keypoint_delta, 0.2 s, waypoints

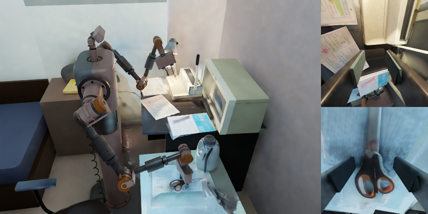R 143 1174 924, 8 100 5, 35 1 -94, 65. L 78 832 1692, 36 93 5, 92 -37 13, 35. Camera 1071, 0 56 83, 100 0 0

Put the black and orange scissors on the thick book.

R500510500497499504500501496 L498501502495503500503499500
